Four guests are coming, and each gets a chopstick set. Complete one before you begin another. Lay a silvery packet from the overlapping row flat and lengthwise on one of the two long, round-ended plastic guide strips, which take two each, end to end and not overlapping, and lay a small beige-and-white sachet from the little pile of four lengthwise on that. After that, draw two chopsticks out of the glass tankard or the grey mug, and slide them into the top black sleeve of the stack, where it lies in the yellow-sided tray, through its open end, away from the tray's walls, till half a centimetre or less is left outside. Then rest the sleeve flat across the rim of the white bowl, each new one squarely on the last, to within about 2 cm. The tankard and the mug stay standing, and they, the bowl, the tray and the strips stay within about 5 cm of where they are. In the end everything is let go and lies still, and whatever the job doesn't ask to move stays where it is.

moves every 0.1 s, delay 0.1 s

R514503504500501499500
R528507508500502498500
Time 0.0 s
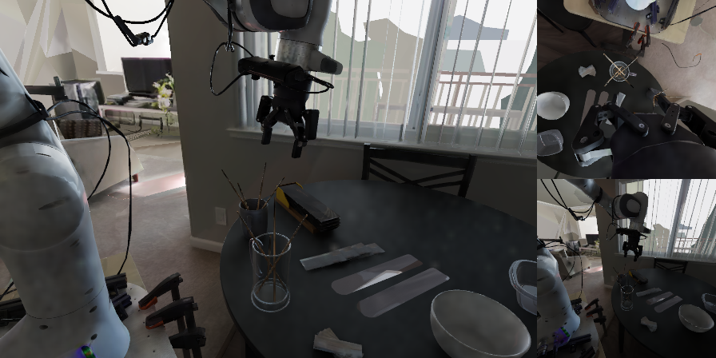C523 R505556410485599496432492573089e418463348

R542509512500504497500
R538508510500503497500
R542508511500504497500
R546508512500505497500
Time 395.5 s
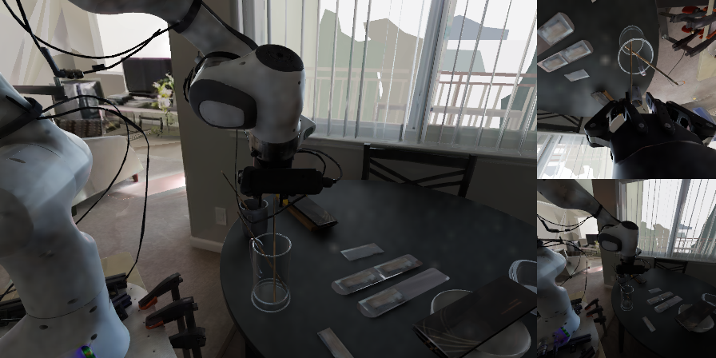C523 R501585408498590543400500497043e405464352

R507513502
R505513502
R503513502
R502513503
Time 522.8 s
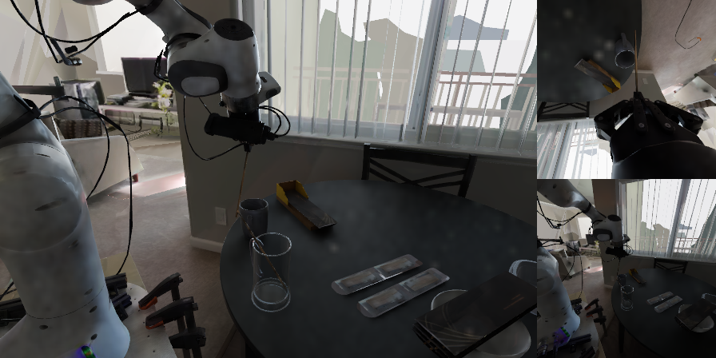C523 R487567455504583556404487525005e406463349

R526516474499522523496
R526516476499522523496
R527516478499521523496
R527517479499521523496
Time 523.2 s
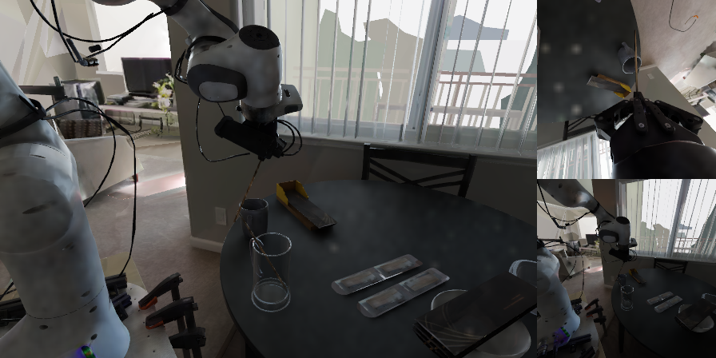C523 R497570447501583556416471545005e411463351

R527518479498521523496
R527519479498521524496
R527520480498521524496
R527521480498521524496
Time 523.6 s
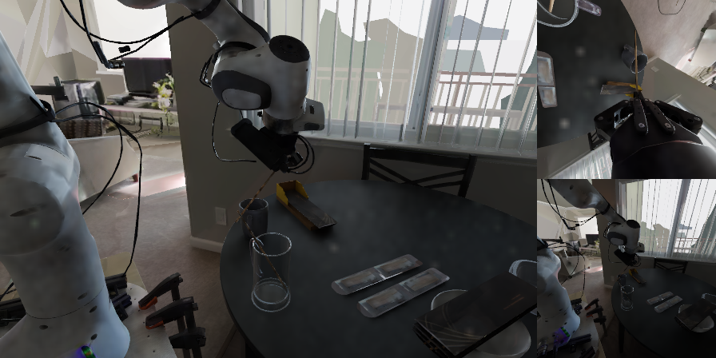C523 R508575441499582557434457561005e419463355

R527522481497521524496
R527522482497520524496
R527523483497520524496
R527523484497520524496
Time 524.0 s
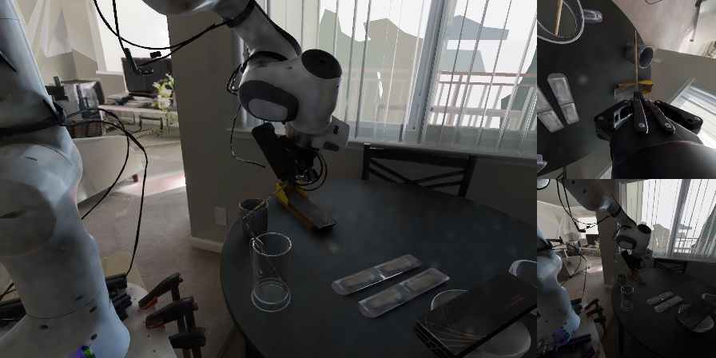C523 R518580435496582556458447574005e430464357

R526524484497521524496
R526524485497521524496
R525524486497520524496
R525524486497520524496
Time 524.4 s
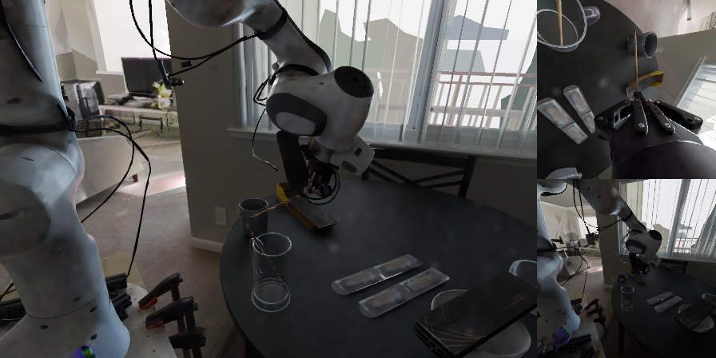C523 R529587430493582556485444581005e441467360

R525525487497520524496
R526525487497521524496
R525525488496521525496
R525525489496520525496
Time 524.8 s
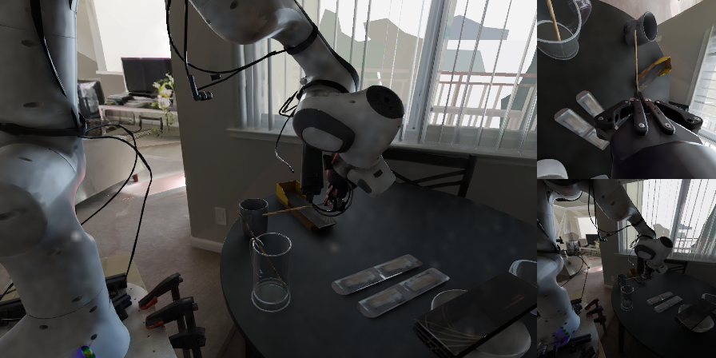C523 R539594426490582556513445583005e452471361

R525526489496520525496
R525526489496520525496e538527509
R525526489496521525496e538528509
R526527489496521524496
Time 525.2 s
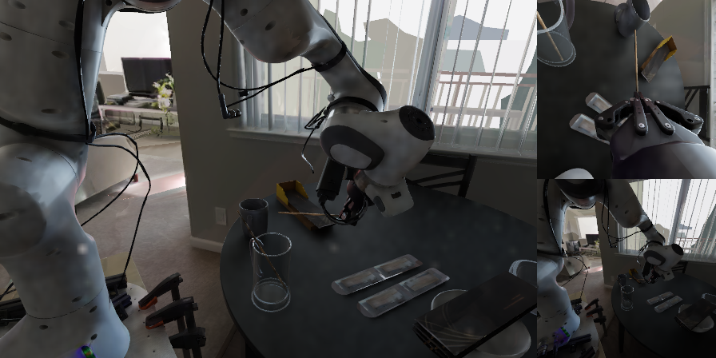C523 R549601422487582556540453579005e463478363

R525527492495520524496
R524527494495520524496
R524527494495520525496
R524528494494520525496
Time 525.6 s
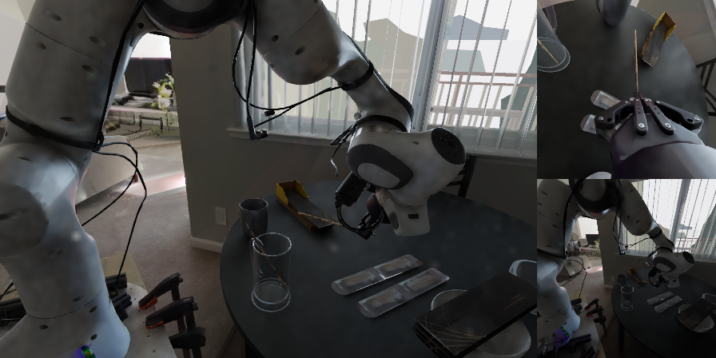C523 R558609418484581556563465569005e472486365

R524529494494520525496
R522529494494520524496
R515522496496515520496
R509521499496513518496
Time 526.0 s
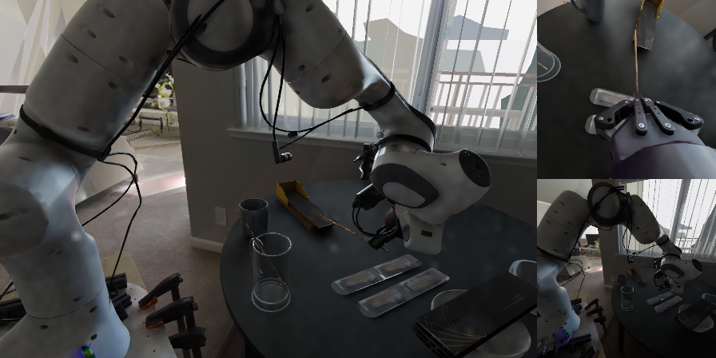C523 R567617416481581556580480556005e481496367

R505518501496512517496
R503516502497511516496
R501514502497510515496
R498509502498507513496
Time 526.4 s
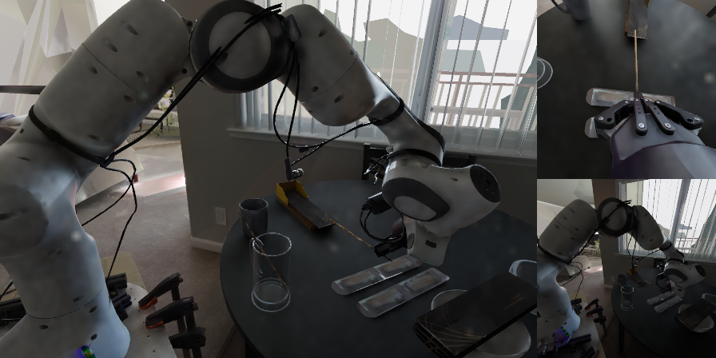C523 R571624416479581555588490547005e485503368

R494506503499504511496
R491504504499502509496
R489504505500501508496
R488504506500501507496
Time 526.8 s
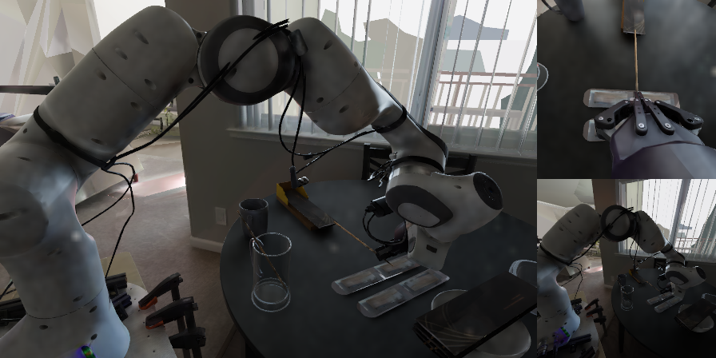C523 R573627417478581555590494544005e487507369

R487505507500501507496
R488504508500501507496
R489502507500502507496
R491500506500502506496
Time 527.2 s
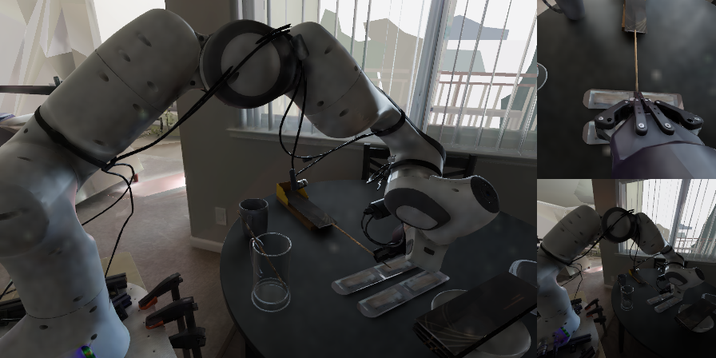C523 R572629417477581555590495544005e488508370

R491498504500502506496
R492497504500502506496
R492497504500502506496
R492498504500502506496
R492498503500501505496
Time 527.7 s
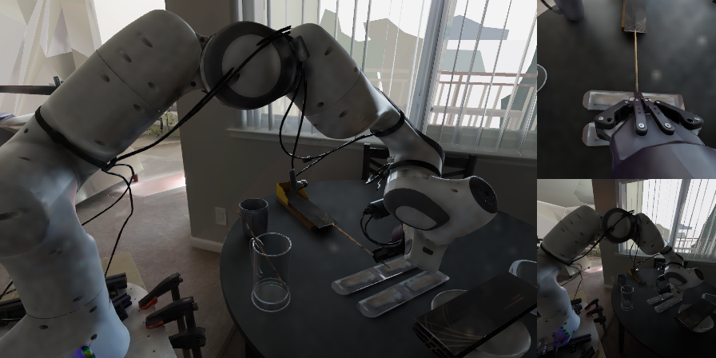C523 R571629418477580555590496544005e488509370

R493498501500501504496
R496499499
R498499498
R499499498
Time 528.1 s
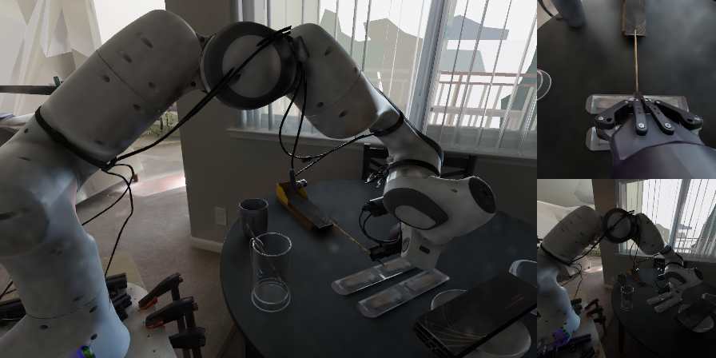C523 R569629419474580555591500542005e488509370

hold
hold
hold
hold
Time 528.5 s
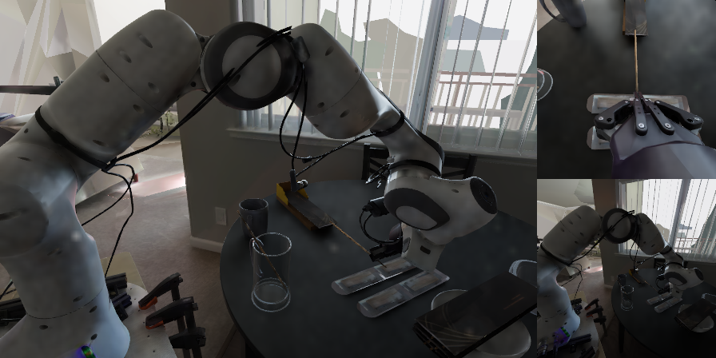C523 R569629418474579555591500542005e488509369

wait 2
R501504502499499499496
R502507504
R503510505497499499496
R504512505497499498496
R504512504497500498496
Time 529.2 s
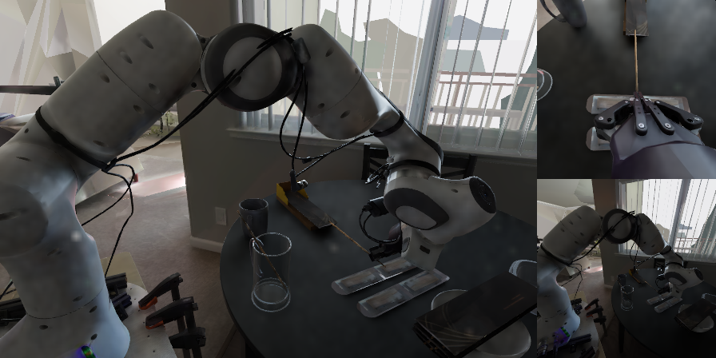C523 R569629419473580554590501543005e488509370

R504512506497500498496
R503512506497500498496
R503511507497501498496
R503509507497501498496
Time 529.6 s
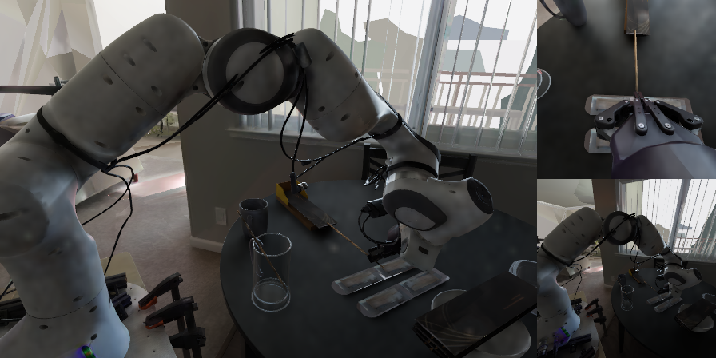C523 R569631420472580554590501544005e489510370

R504508505498501498496
R504507503498501498496
R505506502498501498496
R505506501498502498496
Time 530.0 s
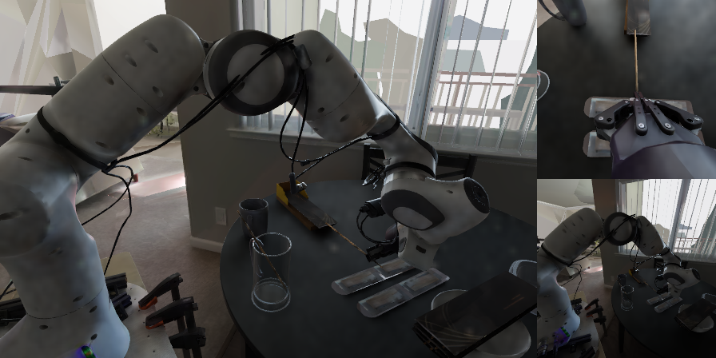C523 R568632422472580553589501545005e489511371

R505506501498502498496
R504506502498501498496
R502504502
R501503501
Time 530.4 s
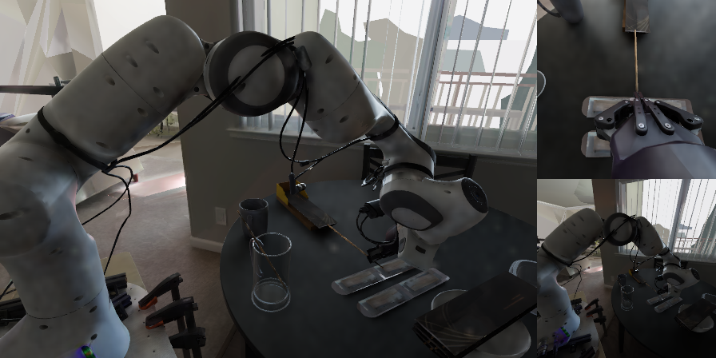C523 R569633422474581553590500544005e489511371

hold
R501500498
R501499498
hold
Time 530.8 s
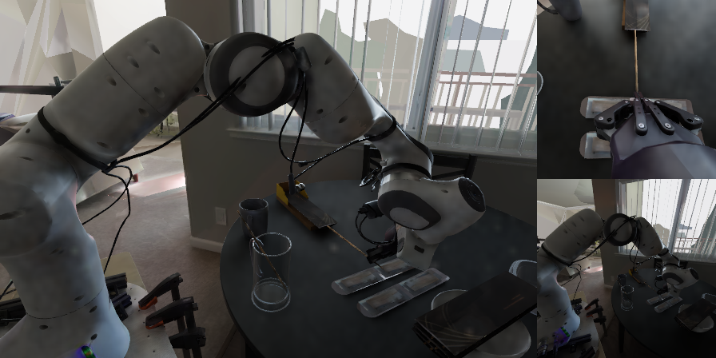C523 R569634422474582552590500544005e488511372

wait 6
R499500501
R499500502
R499500502
R499500502
hold
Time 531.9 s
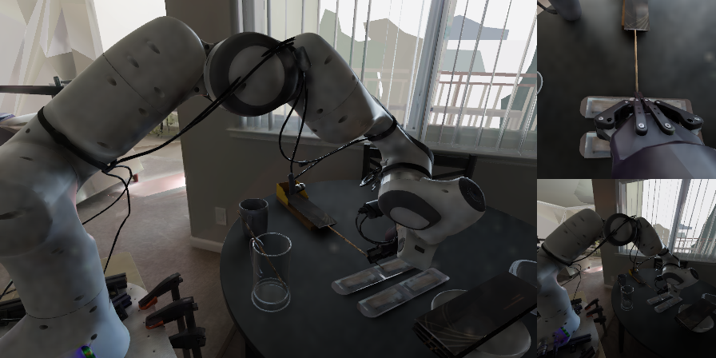C523 R569633422475582552590500544005e488511372

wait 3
R499501501
R498502502
R498502502
R499501501
hold
hold
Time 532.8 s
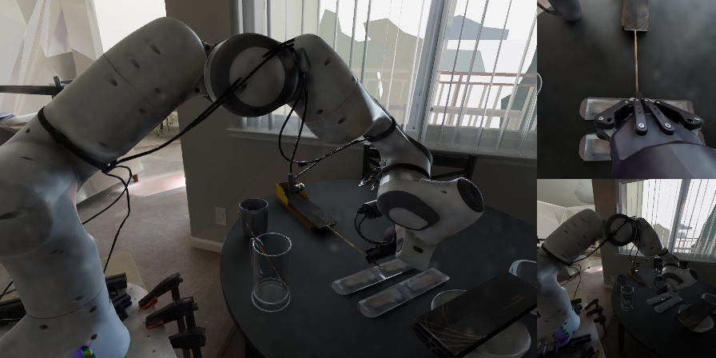C523 R569634423474581552590501544005e488512373

hold
R500501501
R499502502
R499502502
R499502502
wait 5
R501501500
hold
hold
hold
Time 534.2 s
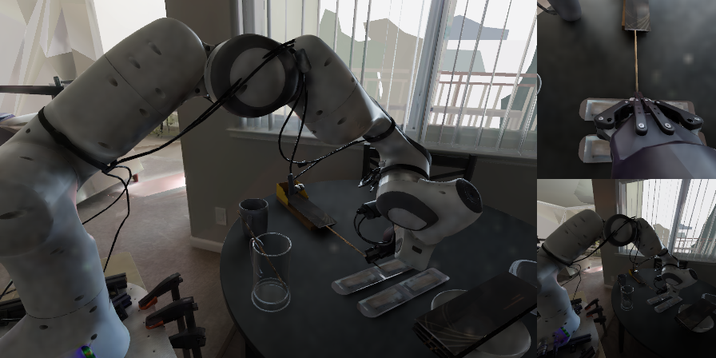C523 R569635423474581552590501544005e489512373

hold
hold
hold
R500501499
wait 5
R500500501
R499500502
R499500502
hold
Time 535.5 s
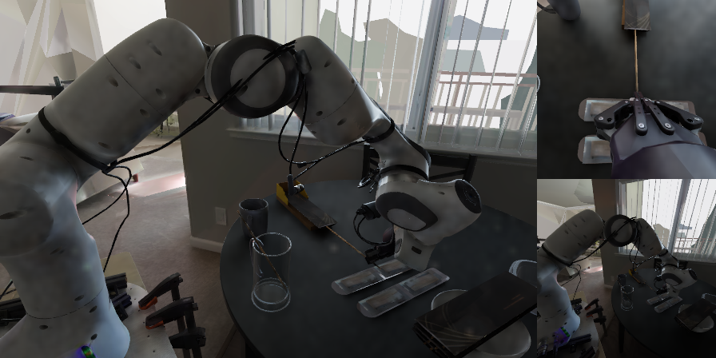C523 R569635424474581552590500544005e489512373

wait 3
R499500501
R499500502
R499500502
hold
hold
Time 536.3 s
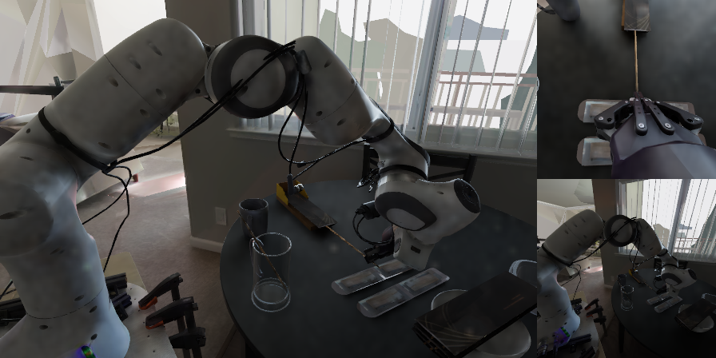C523 R568635424474581552590500544005e489512373

hold
hold
R499500501
R498500502
R498500501
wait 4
R499499502
R498499503
R498499504
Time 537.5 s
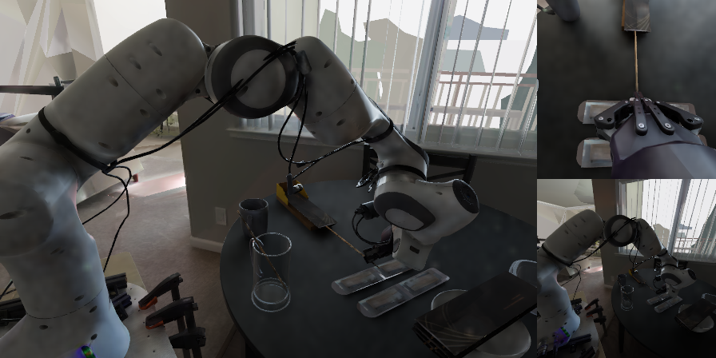C523 R568635425474581552590500544005e488512373

R497499505
R498498504
R498498502
R499498501
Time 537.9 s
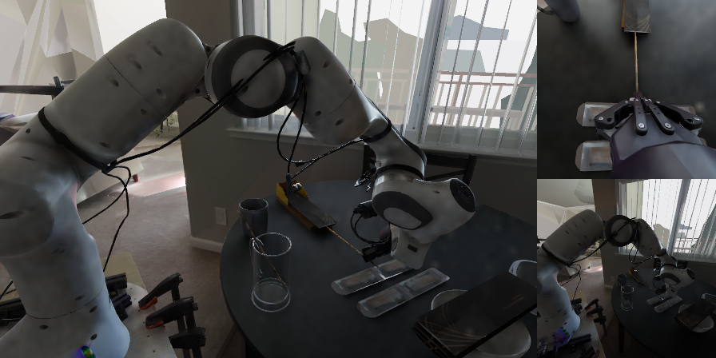C523 R568635426474581552590500544005e488512374

R499498500
R499498500
R499498500
R499498500
R499498500
R499498500
R499498500
R499498500
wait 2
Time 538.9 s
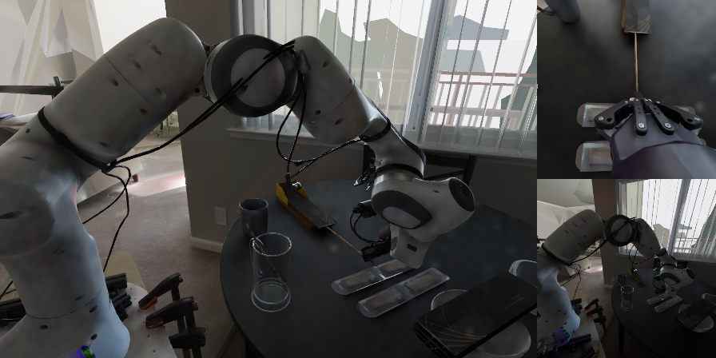C523 R567635426474581552590500544005e488512374

hold
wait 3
R499498502
R498495504
R496495508
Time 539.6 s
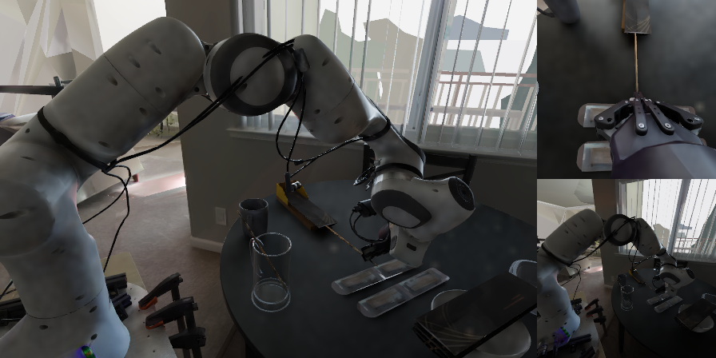C523 R567635427474581552590500544005e488511374

R494496511499501500496
R495498509
R495499509
R496500508
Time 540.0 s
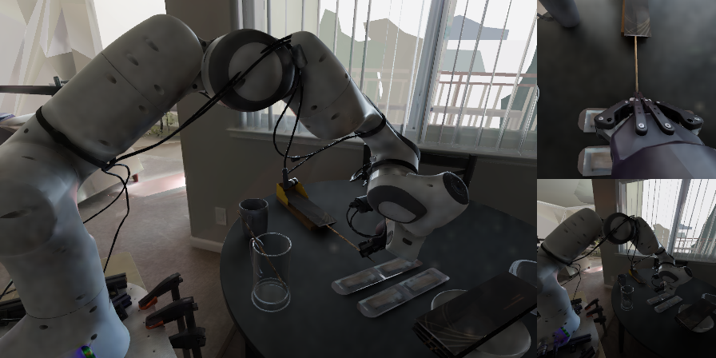C523 R566634429475582552590501543005e487510375

R496500507
R496500508
R496500508
R496499509
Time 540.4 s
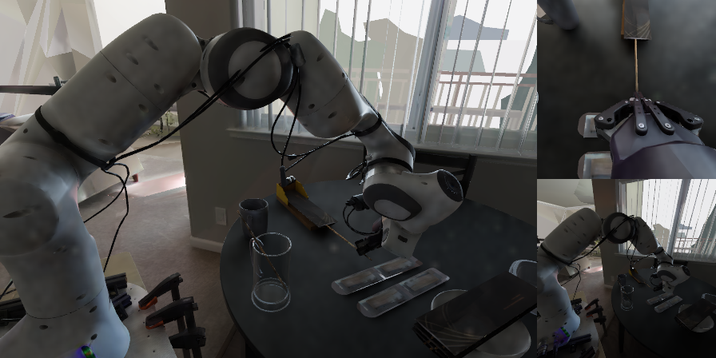C523 R565634432475582551590501543005e486510376

R497499507
R498499504
hold
hold
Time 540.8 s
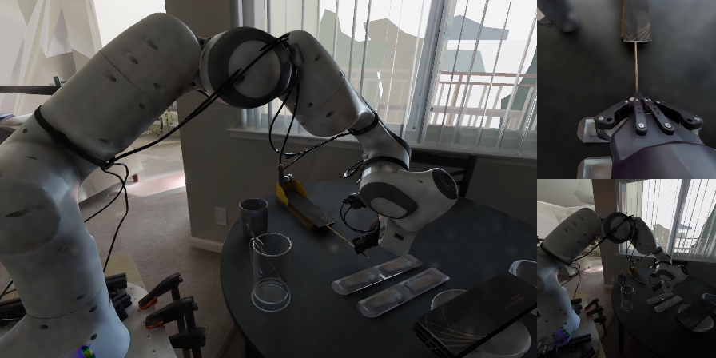C523 R564634433475582551590501543005e486509377

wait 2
R500499502
R499499504
R497500508
R496500512501499500496
R496501510
R496501510
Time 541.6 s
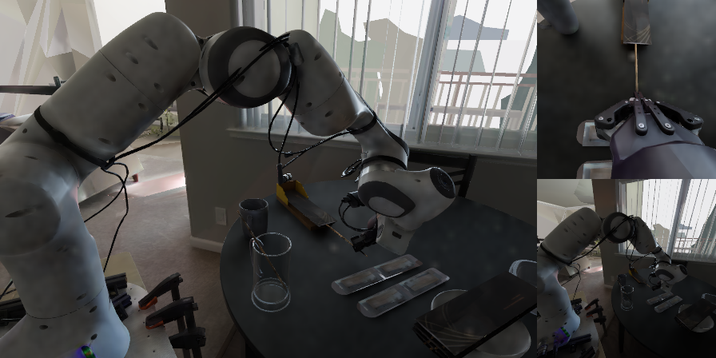C523 R563634436475582552590501543005e485509377

R497501509
R497501508
R497501509
R496501509
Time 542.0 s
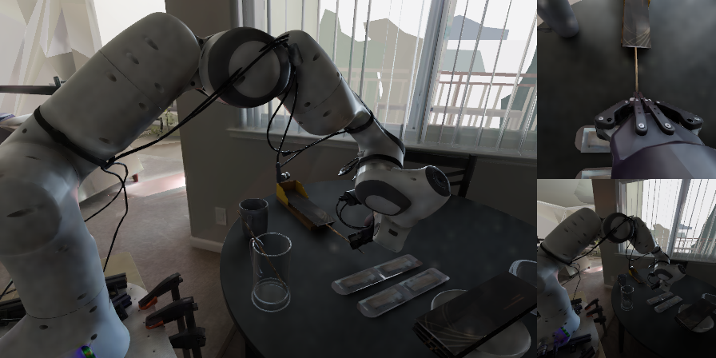C523 R562634438474581552590500544005e485509378

R496501509
R497501507
R498501504
hold
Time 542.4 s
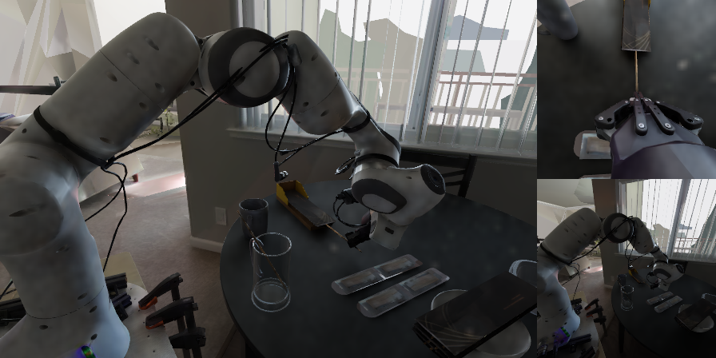C523 R560634441474581552590500544005e485509379

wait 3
R498500501500501500496
R495499503500502500496
R494499505
R494500508
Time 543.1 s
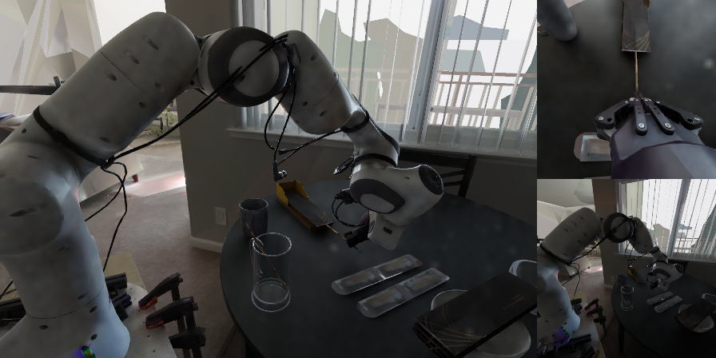C523 R560634441475581553590500543005e484509380

R494500509
R495501509
R496501507
R498501504
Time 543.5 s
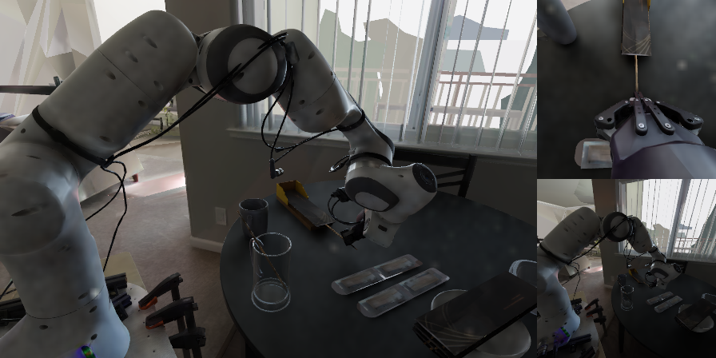C523 R558634444475581553591500542005e484508380

R499500502
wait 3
R499500502
R498499504
R497500507
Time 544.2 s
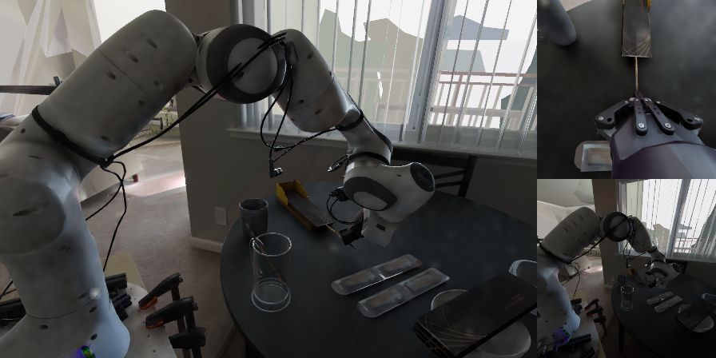C523 R558634444475581553591500542005e483508381

R497500508
R496501509
R496501509
R497501507
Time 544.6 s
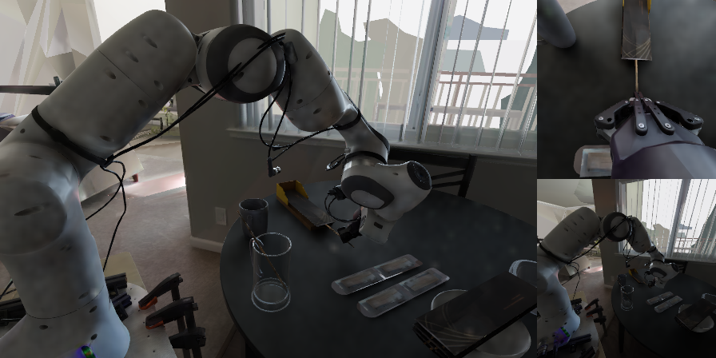C523 R557634447475581553591500542005e483508382

R498501504
hold
hold
hold
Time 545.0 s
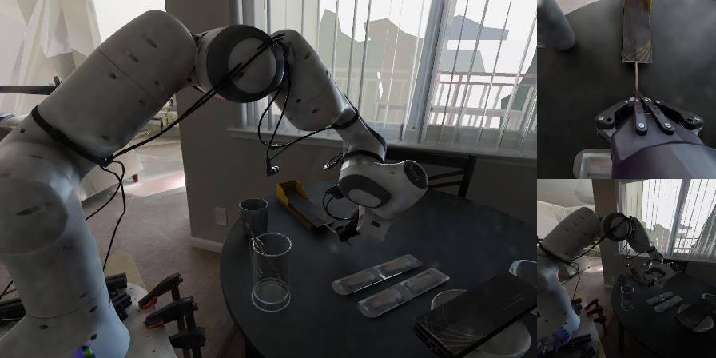C523 R556634448475581553591500542005e483508382

hold
R501500500500500500520
R501500500500500500520
R503502493493500497518
R506503487487500494509
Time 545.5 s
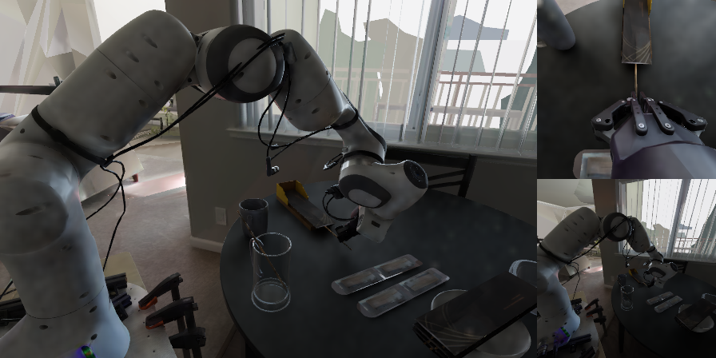C523 R556634448476582552591500542020e482508383

R507504481481500492500
R506504478477499491500
R505503477476499491500
R505503475475498490500
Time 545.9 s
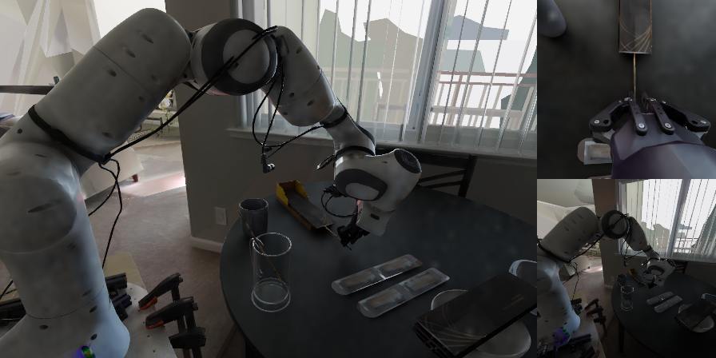C523 R559636444483590539591500540024e479506387

R506504474475499490500
R507504473476499491500
R505503479482499493500
R505503481484498494500
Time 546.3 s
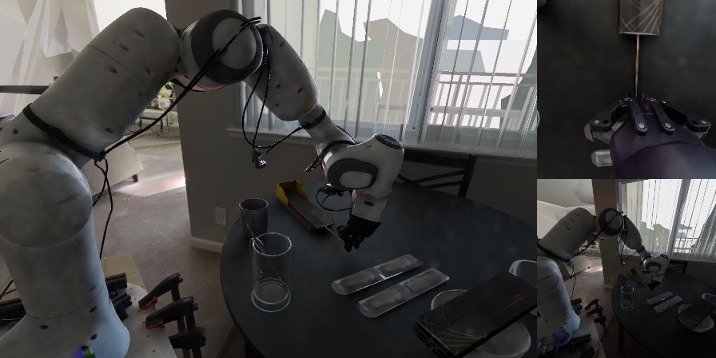C523 R561636438492598519592500540024e473505394

R506504482486498495500
R507504482486498495500
R507505484487498495500
R506509489490498496500
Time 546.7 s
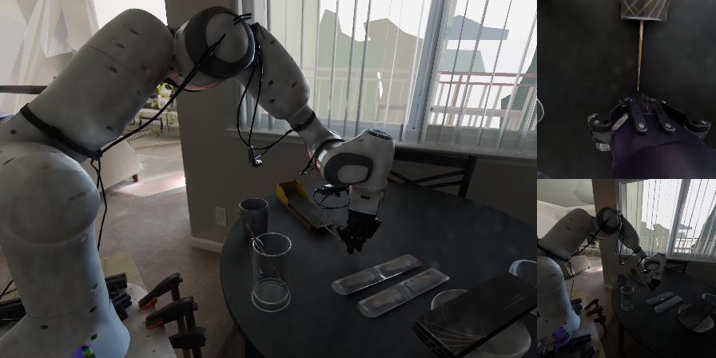C523 R562636434497600507592500540024e470505397

R504512494493498498500
R504514496495498499500
R505512496496498499500
R506509496496498499500
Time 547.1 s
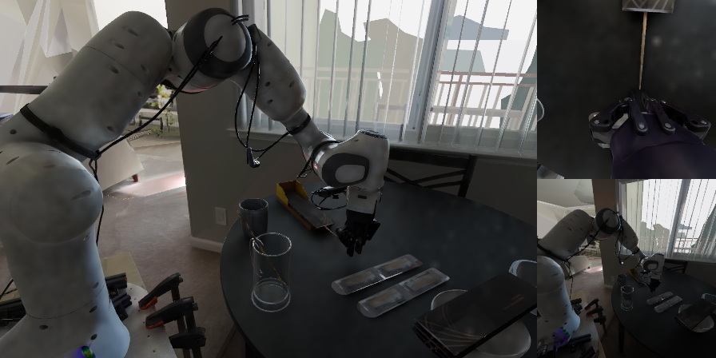C523 R561637433499600503592500540024e469506399

R506507497496498499500
R506505498496498499500
R506505498497498499500
R506505498497497499500
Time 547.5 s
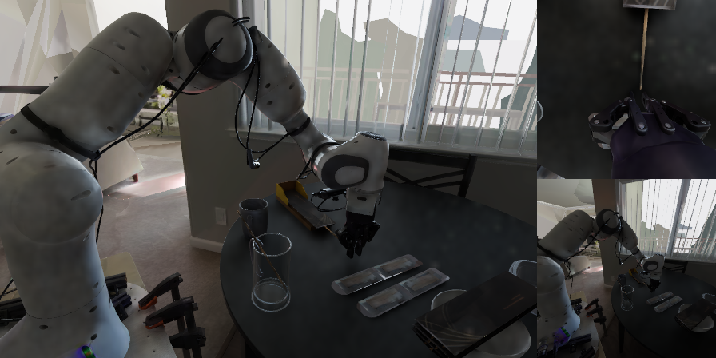C523 R561638433499600503592500540024e469506399

R506505499497498499500
R506504500
R504503501
R502501501
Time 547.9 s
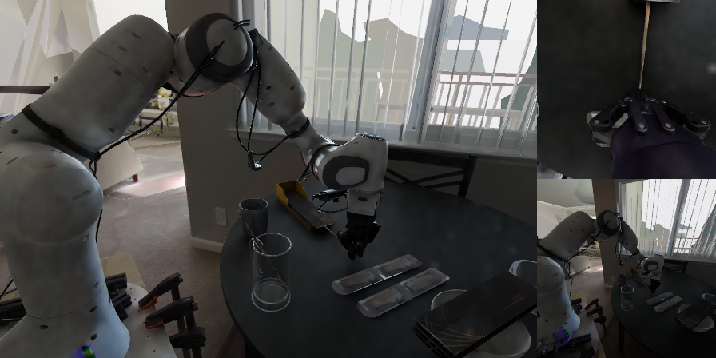C523 R562639433500600500591500541024e469507400

hold
hold
R499498499
R498498499
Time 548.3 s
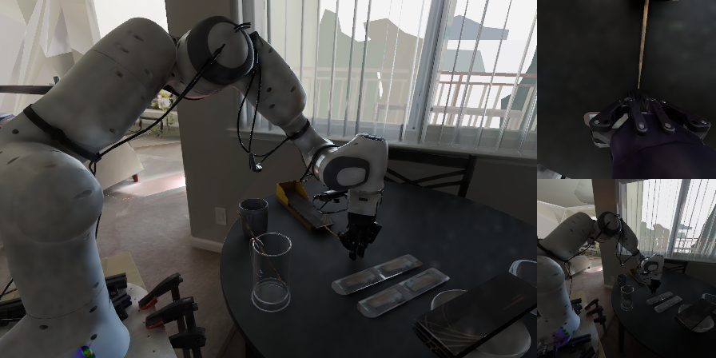C523 R563640433501600499591500541024e469508401

R497499500
R497499500
R497499500
R497499500
R497499500
R498499500
R498499500
R499498500
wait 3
R498499503500499500476
